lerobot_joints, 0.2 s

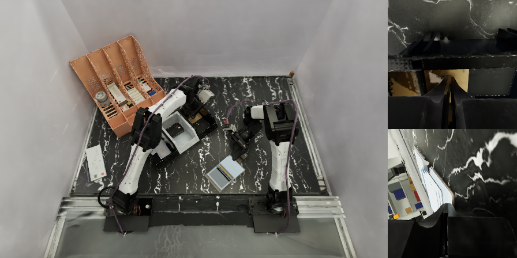R joints 7 132 78 -75 -50 -48, 227 -162 12, -50 70 -51, 31 -40 -86, 0. L joints -30 140 123 -52 9 22, 452 25 35, 23 -31 -92, -80 -60 0, 0. Camera -182 10 962, 51 1 -86, 0 -100 -2
{"right_j1.pos": 7.1, "right_j2.pos": 132.0, "right_j3.pos": 77.8, "right_j4.pos": -74.6, "right_j5.pos": -49.8, "right_j6.pos": -47.6, "right_grip.pos": 0, "left_j1.pos": -30.3, "left_j2.pos": 140.1, "left_j3.pos": 122.5, "left_j4.pos": -51.7, "left_j5.pos": 8.6, "left_j6.pos": 22.0, "left_grip.pos": 0}

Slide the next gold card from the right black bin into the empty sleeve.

{"right_j1.pos": 7.1, "right_j2.pos": 132.0, "right_j3.pos": 77.6, "right_j4.pos": -73.1, "right_j5.pos": -49.3, "right_j6.pos": -48.1, "right_grip.pos": 0, "left_j1.pos": -30.7, "left_j2.pos": 140.5, "left_j3.pos": 123.4, "left_j4.pos": -52.3, "left_j5.pos": 8.1, "left_j6.pos": 21.4, "left_grip.pos": 0}
